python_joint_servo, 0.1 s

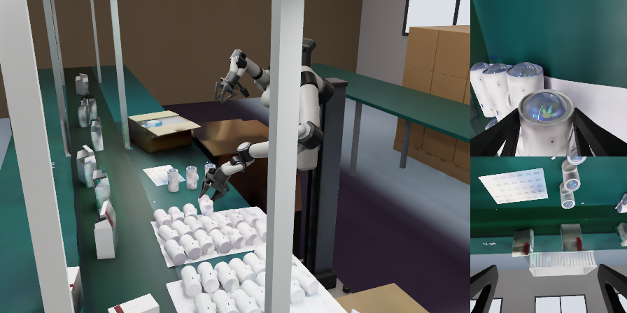R joints 48 78 111 -140 22 -67 -90, 281 -248 385, 58 2 -81, 0 100 3, 89. L joints -32 46 -68 -113 -29 49 -25, 459 114 72, 57 -8 -82, -81 10 -58, 47. Camera 905 1708 853, -32 -88 -34, -94 34 0
right.servo_j([0.829, 1.361, 1.939, -2.439, 0.381, -1.163, -1.576])
right.gripper.move(0.089)
left.servo_j([-0.564, 0.803, -1.195, -1.968, -0.505, 0.857, -0.436])
left.gripper.move(0.047)

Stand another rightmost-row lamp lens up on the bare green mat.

left.servo_j([-0.569, 0.807, -1.199, -1.973, -0.504, 0.868, -0.444])
left.gripper.move(0.034)
